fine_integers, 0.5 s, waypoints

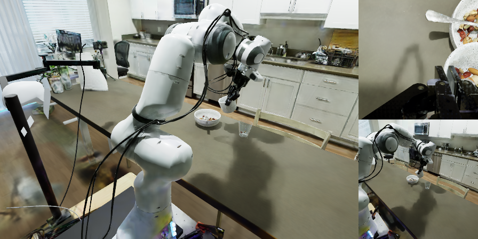R 628 118 204, -23 31 -92, 77 64 2, 8. Camera -276 -360 640, 65 59 -48, 67 -74 0
62845,11797,20441,-11714,-25208,-2665,841

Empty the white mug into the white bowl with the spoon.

65265,12309,20267,-12016,-25459,-1989,0
